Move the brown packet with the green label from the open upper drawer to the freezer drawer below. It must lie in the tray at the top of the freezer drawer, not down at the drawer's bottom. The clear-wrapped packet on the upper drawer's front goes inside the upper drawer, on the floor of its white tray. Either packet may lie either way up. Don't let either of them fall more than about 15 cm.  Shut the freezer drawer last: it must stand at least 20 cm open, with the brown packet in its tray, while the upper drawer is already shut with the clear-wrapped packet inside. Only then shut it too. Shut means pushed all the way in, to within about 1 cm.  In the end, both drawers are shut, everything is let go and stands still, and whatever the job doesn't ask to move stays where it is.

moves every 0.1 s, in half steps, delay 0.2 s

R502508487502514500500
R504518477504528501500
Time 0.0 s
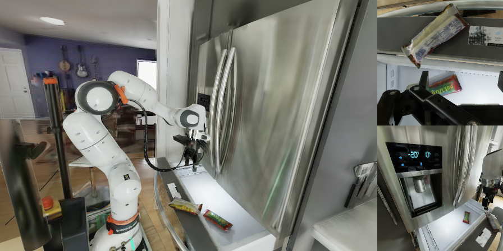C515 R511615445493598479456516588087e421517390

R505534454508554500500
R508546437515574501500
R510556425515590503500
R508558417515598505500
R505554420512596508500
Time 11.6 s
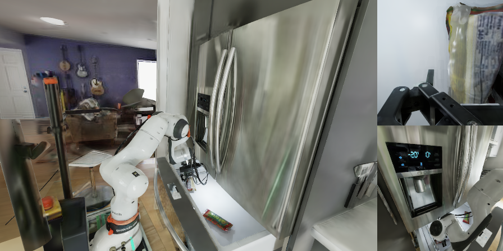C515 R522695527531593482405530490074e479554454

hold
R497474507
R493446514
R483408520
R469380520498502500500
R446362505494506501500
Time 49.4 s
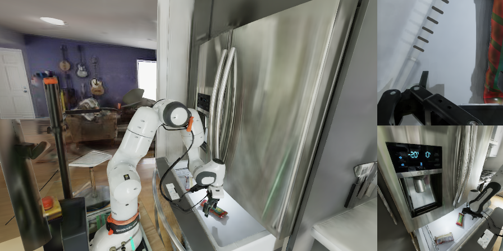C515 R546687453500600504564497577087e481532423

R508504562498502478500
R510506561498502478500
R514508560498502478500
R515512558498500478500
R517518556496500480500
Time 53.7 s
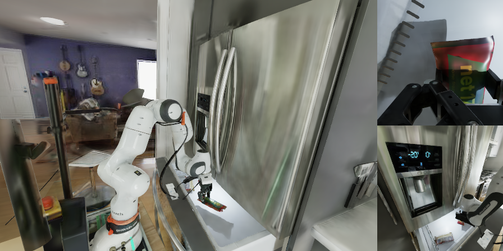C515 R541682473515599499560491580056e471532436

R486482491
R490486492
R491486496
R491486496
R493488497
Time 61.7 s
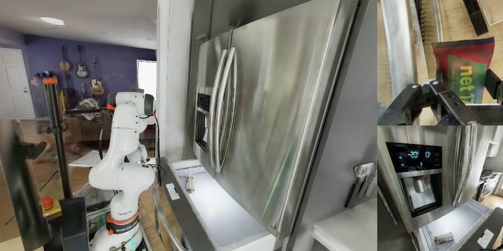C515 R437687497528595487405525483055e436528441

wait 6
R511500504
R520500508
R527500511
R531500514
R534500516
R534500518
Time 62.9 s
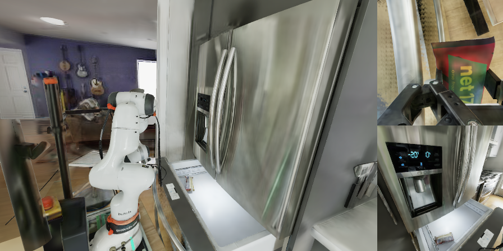C515 R440686497527595486404525484055e437528441

R538502519498500500490
R547502521
R565502528
R580502535500500498490
R611504547
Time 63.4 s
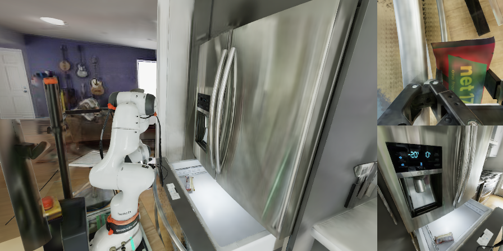C515 R442686498527595486404524483055e438528441

R640504558501502494490
R673504570500502490490
R697504580500500488490
R712504585502500487490
R717506586501500485490
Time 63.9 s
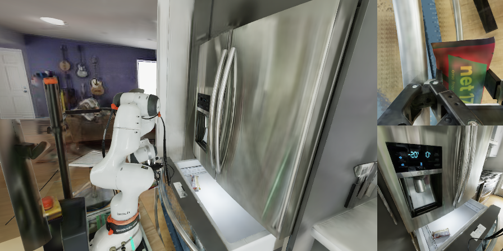C515 R460686505527595487404525484055e444530443

R716506584501498485490
R714506582499498486490
R711506579499498486490
R709506577499498486490
R695506572499498486490
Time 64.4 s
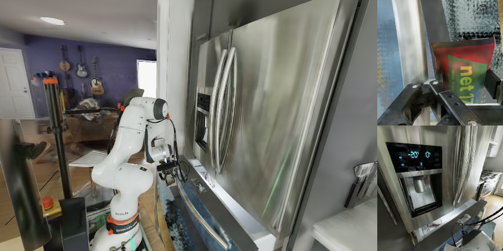C515 R490685518530595489405528485055e453535448

R684506566497500486490
R655508553497500486490
R631508544496500489490
R609508536494500491490
R596508530494500491490
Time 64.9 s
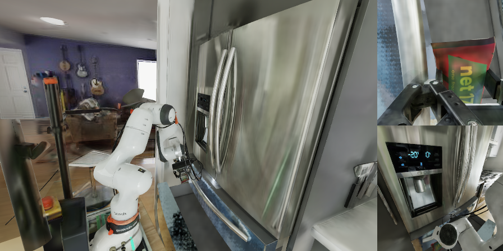C515 R511685526533594491406532485055e461541452

R585508526495500493490
R578508523495500495490
R572508523495500495490
R567508521495502495490
R558508517495502495490
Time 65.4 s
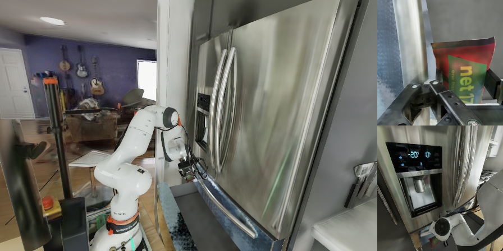C515 R520685530535593491407533484055e464544454

R556506515
R556506515
R556506515
R556506515
R556506515
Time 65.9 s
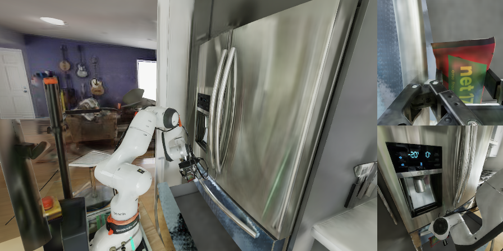C515 R520685529535593490407533484055e464545455

R556506515
R556506515
R507518496500502498490
R461532479500502500490
R440562467502506500490
R422590458504512499490
R451618467507524495490
R488638478513534493490
R516652487515540491490
R531658492517544491490
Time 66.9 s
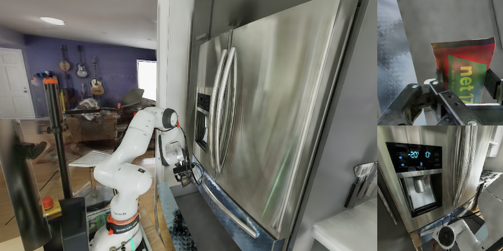C515 R510700523532594489405532497055e463551459

R535656501518546488490
R533652512518548490490
R529638521521554492490
R526624530526558495490
R526604538528562499490
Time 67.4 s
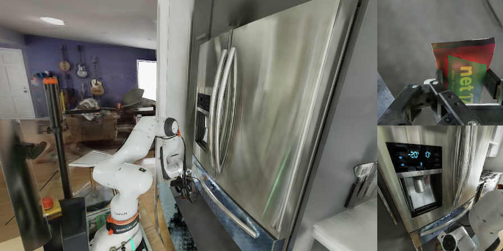C515 R513723519530595489410532530055e465566468

R527590542529564500490
R527578544529568504490
R525574544530570508490
R521572543529574511490
R516574542529574513490
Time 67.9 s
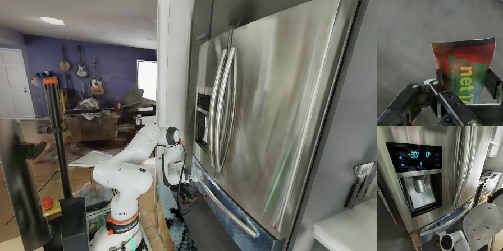C515 R516734524524597494427522565055e468578471

R514576540525572513490
R512580540523570516490
R512584532516552511490
R515588524510536508490
R515590515505522505490
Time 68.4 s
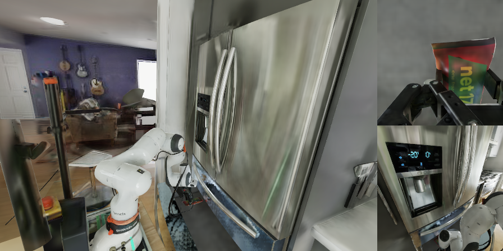C515 R519742531514599501462504592055e475588469

R513590512501514504490
R508574509498508502490
R503556506498506500490
R499542504498504500523
R496532501498504500523
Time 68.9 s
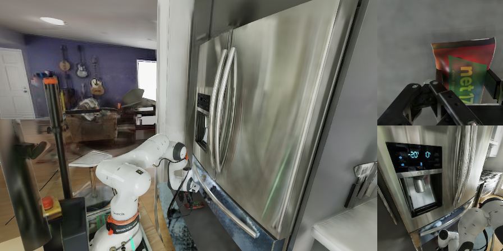C515 R522751532513599503467501594055e478597469

R494528499496504501523
R493528497496504501517
R493528495496504501509
R493524495
R495518497
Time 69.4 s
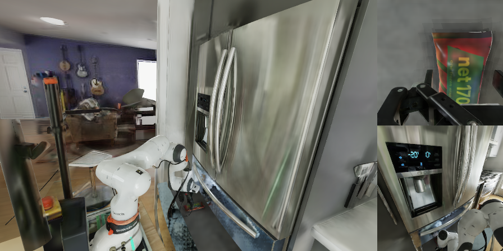C515 R522752533512599502469502595078e478599468

R498508500
hold
R504494499
R506492497
R505494495
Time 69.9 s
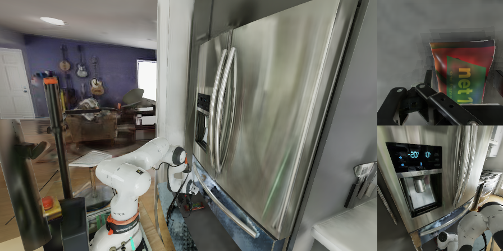C515 R521755533512599502469502595078e477602469

R503494495
R501494496
R499494496
R497496496
R497496496
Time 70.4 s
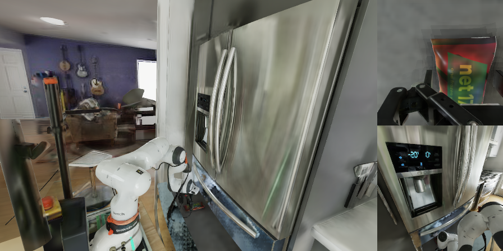C515 R522755533513599502469502595078e477602469

R497496496
R497496496
R497496496
R497496496
R497496496
R497498496
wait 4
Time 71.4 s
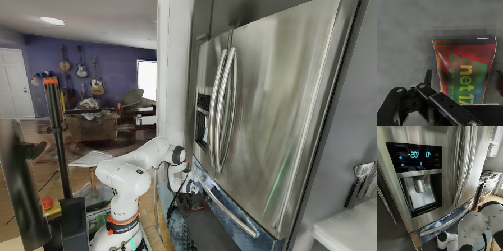C515 R521754532512599501469503595078e477601469

hold
R496478499
R491456494
R476424492
R466402490500500498500
R441386489498500498495
R420380485497500496495
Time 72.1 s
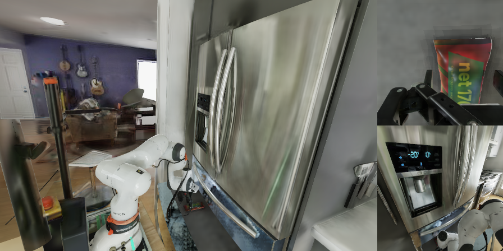C515 R519746532513599500470503595078e474591470

R403376482497498496492
R396376478495498495500
R396372478495498495492
R400370477495498495500
R395374472493496495493
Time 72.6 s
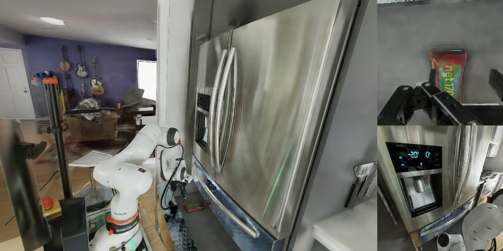C515 R503727532515599498469506595069e463572470

R390380469491494498500
R370412460488490500493
R355444455484488503500
R348492450481484506494
R347532448479482508500
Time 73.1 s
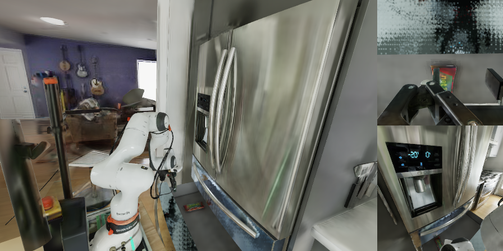C515 R478708526516598492465513593057e447554466

R355552455480482512500
R362558460482482512500
R374572470484482511500
R379584473484484511500
R411610483488486511500
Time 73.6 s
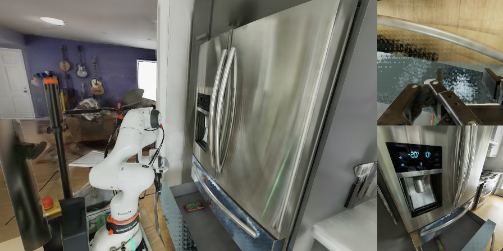C515 R450715515512597481454523586055e438555466

R442630497491486508500
R478646512497488505500
R500656522500488502500
R506644529503488504500
R508628531502486502500
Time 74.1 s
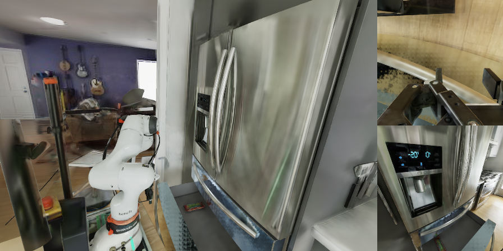C515 R441731509511596474449527582055e435565471

R507590535504488501500
R505558538507488503500
R503536538507488503500
R501524535507490503500
R500520533504490501500
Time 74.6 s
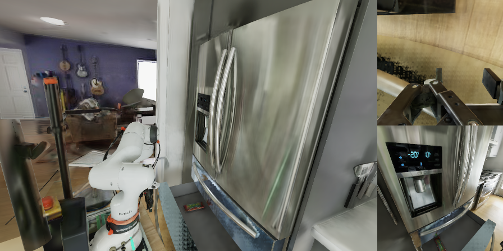C515 R442745508511596474448528581055e435578476

R501520528504490501500
R502520522504492501500
R500518512502494502500
R501512506
R500506502
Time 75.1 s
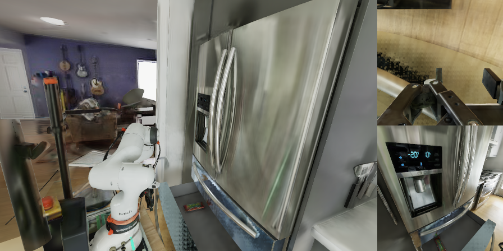C515 R442747512512596476445526579055e435580476

R502498502
R502494500
R502494500
R500494498
R498494498
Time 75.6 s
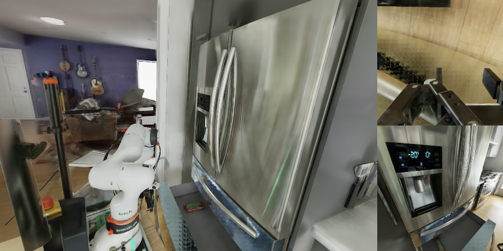C515 R443748513512596476444526579055e435581477

R495494497
R495494497
R495494497
R495494497
R495494497
R497494496
R499496496
R499496494
R501498494
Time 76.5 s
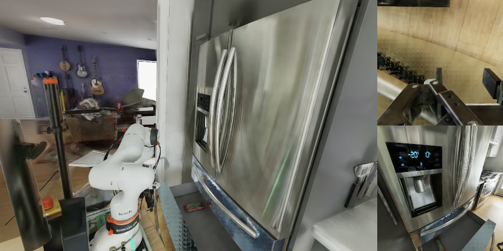C515 R442748513511597477444526579055e436581477

R499498496
hold
hold
hold
hold
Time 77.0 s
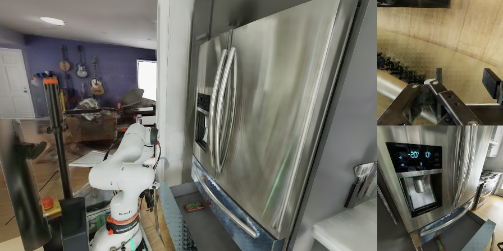C515 R442747512511597476444526579055e436581476

R509500504
R518502509
R527502511
R531502512
R532502516
R530504519
R535504522
R543504524
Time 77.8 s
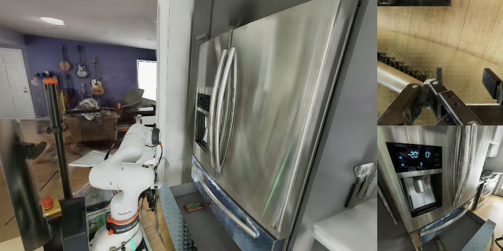C515 R445747513510597476445525580055e438580476

R552504528
R563504530
R585504540505494493500
R610502550508494490500
R645502565511492486500
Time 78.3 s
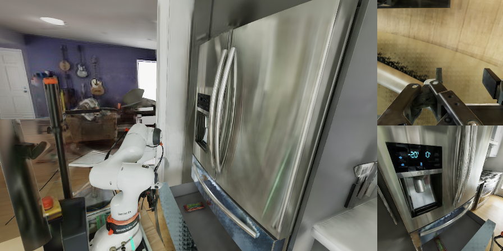C515 R446747513508597476445525580055e441581476

R676502577515490483500
R705502588518488478500
R724500595522488477500
R733500597522486475500
R733500595522486475500
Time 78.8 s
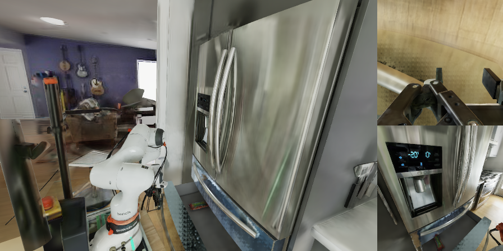C515 R462746520511598482446522581055e446582476

R726500592520486476500
R719500587520488476500
R712500583517488474500
R705500580517488474500
R690502573516488477500
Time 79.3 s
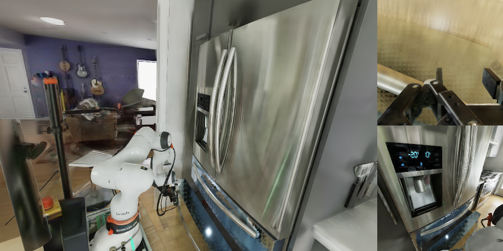C515 R492745533520598494445516582055e456587476

R674502566514488477500
R650502556508490480500
R629504546505490483500
R610504542503492485500
R599506536502492487500
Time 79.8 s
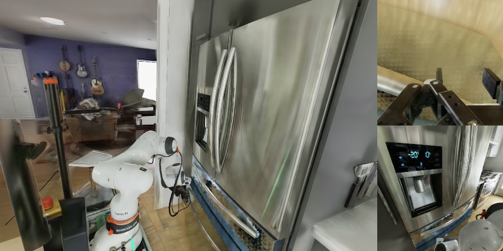C515 R514744542526596502444513582055e464594474

R588506532500492488500
R581506527498494490500
R574506526498494490500
R570506523498494492500
R561506521498494492500
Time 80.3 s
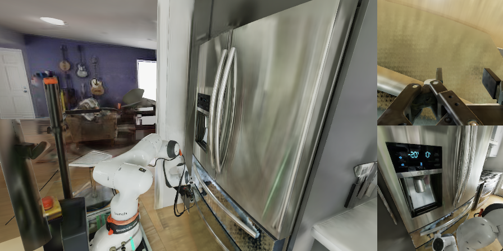C515 R523744545528596503444513582055e467598473

R561504521500494490500
R561500521500492490500
R561498521502492489500
R561498519502492489500
R561496519502492489500
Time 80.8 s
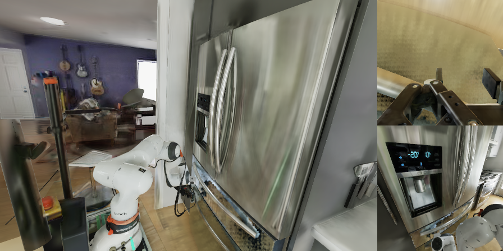C515 R523745546527596502444514582055e468599473

R559496519502492489500
R559496519502492489500
R501498496501496496500
R444500474500502500500
R415468462500502500507
R389434453500502500507
R382388452500502498522
R386354447497502496517
R406356447497502496523
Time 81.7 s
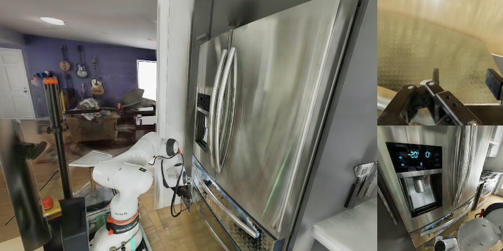C515 R511741542525597503444512582064e463590474

R423372448497502496514
R453414456499504496506
R477452466
R494480479
R502494489
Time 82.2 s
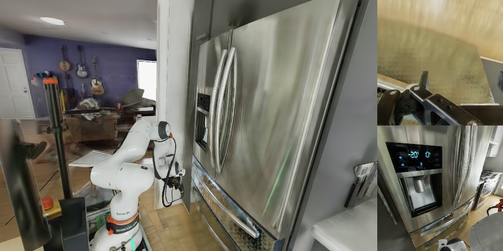C515 R497721535526597501444514582087e452570473

hold
R501498506
R498498509
R498500509
R501502506
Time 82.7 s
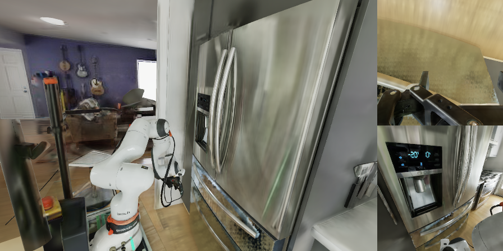C515 R497721534527596502445514582087e450567472

R503502504
R504502501
R504502501
R502504502
R500504502
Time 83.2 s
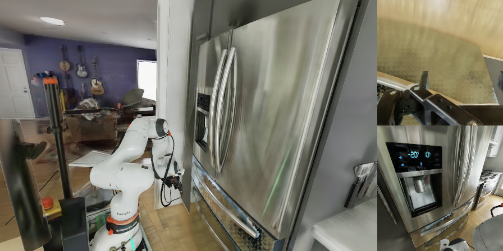C515 R497720534528596502445514582087e449567472

R500504502
R500504502
R500504502
R500504502
R500504502
R501504504
R501502504
R501502504
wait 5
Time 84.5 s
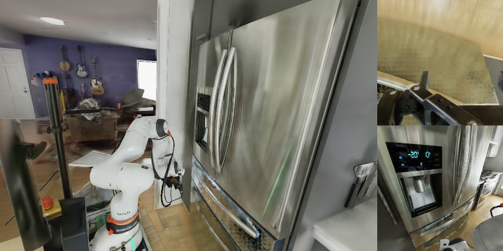C515 R497721535528596502445514582087e450568472

hold
hold
hold
hold
hold
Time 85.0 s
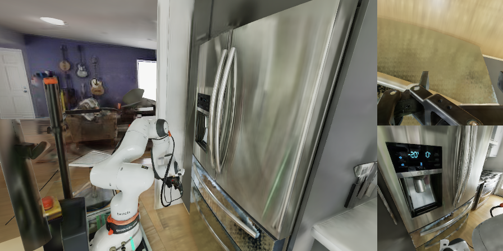C515 R497721535528596502445514582087e450568472

hold
hold
hold
hold
hold
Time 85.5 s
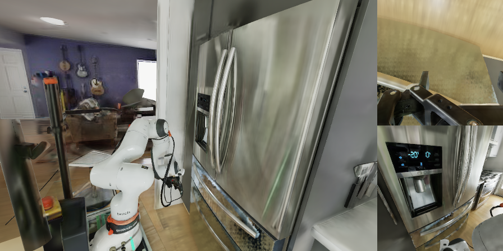C515 R497721535528596502445514582087e450568472

done
